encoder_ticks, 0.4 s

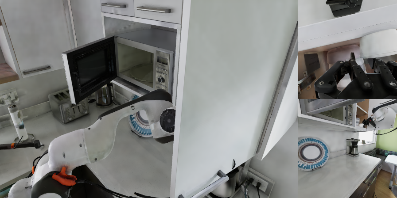R joints 2 7 -28 -79 49 144 -35, 728 -253 593, 94 1 -35, 8 97 22, 34. Camera 21 -594 1058, 59 65 -48, 74 -67 0
2073,2127,1730,1153,2600,3689,1646,34

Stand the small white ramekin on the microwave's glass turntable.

2072,2126,1733,1152,2599,3691,1647,31
